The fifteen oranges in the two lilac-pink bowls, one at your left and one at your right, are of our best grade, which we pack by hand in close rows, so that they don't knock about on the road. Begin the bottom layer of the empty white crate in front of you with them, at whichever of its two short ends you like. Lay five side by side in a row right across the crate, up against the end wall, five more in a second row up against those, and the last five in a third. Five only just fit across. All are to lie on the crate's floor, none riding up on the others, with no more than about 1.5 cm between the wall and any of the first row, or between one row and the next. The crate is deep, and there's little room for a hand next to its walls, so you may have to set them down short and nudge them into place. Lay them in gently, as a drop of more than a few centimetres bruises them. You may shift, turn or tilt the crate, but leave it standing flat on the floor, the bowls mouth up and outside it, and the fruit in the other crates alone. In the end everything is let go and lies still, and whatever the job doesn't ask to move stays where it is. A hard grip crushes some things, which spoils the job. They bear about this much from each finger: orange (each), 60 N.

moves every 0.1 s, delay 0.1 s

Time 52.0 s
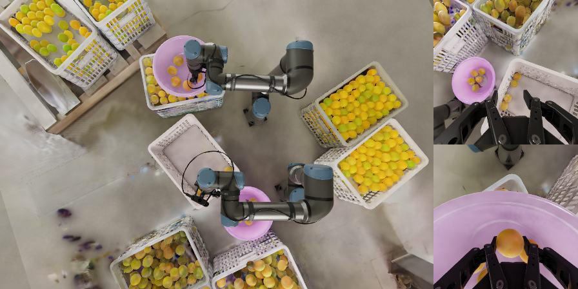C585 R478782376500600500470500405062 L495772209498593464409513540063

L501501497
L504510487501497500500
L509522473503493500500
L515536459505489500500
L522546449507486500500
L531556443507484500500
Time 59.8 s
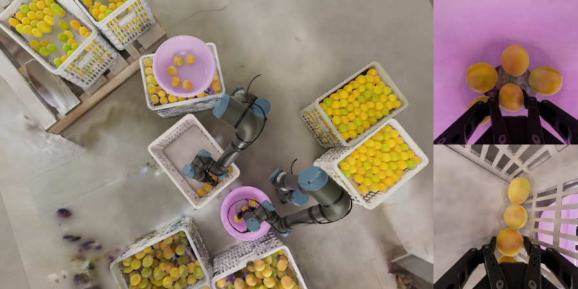C585 R505858216552581474563443448067 L560861165500600500407500462052

R497495502 L499492500
R495491505 L500489500
R493486507 L500486500
R492485506 L500486500
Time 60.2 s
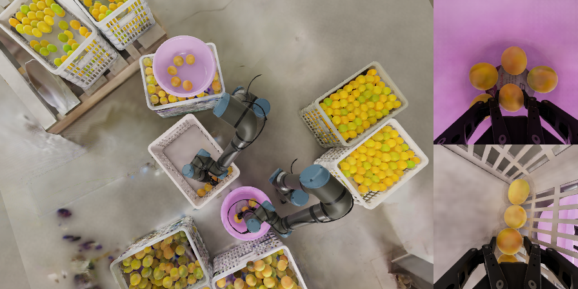C585 R504857217552581474563443448067 L560858165500600500407501462052

R492485506 L499486499
R492486506 L500486500
R495491504 L500490500
R497495502 L500495500
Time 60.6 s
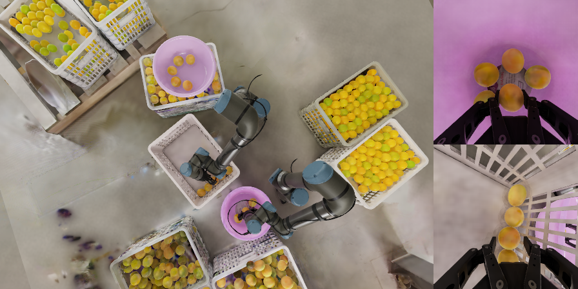C585 R502852220552581474563443448067 L559854165500600500407501463052

R499498500
hold
hold
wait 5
R499502500503505498485
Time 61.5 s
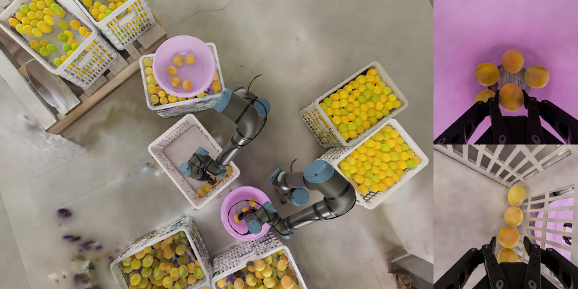C585 R501851220552581474563443448067 L559853165500600500407500463052

R499503499505510496485
R499504499507514494486
R499505499506513494500
R499506500506513494500
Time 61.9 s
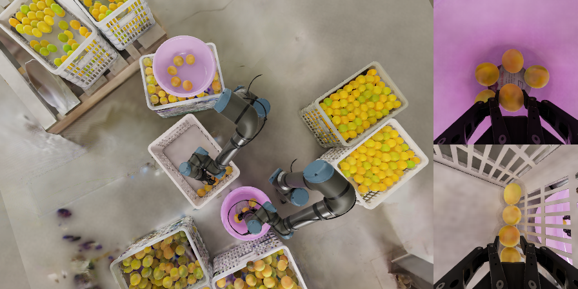C585 R501852219552581472554443438052 L559853165500600500407500463052

R499506499506513494500
R503505496504509496500
R506503494502504498500
R507502493
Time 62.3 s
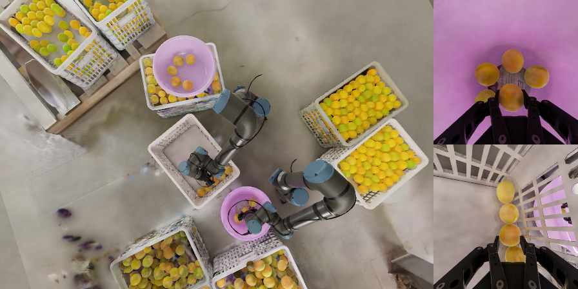C585 R500853219553579470542445428052 L559853165500600500407500463052

R507502494
R505502495
R505502496
R504502497
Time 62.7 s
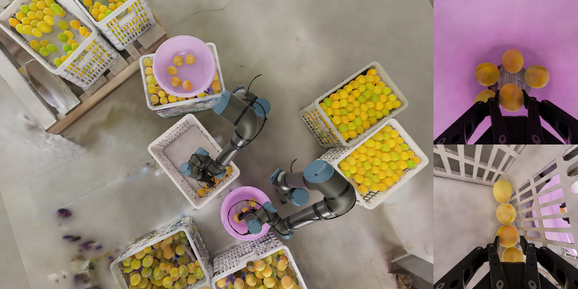C585 R502853217553579470541445428053 L559853165500600500407500463052

R504502498
R503502499
R503503499
R501500502
R498497505
R497491507
